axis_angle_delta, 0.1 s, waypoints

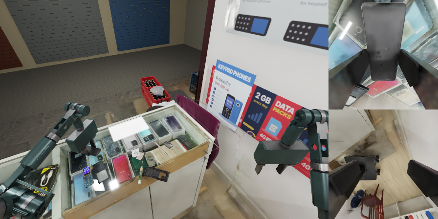R 469 -430 102, -2 -2 -100, -1 -100 2, 80. L 640 399 17, 1 -1 -100, 97 -26 1, 47. Base. Camera 103 -2 694, 80 0 -60, 0 -100 0

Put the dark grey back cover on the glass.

right position: 0.0 0.0 0.0; rotation: -0.22 0.96 -0.19 0.1
left position: 0.0 0.0 0.0; gripper: 6.3
base: 0.0 0.0 0.0
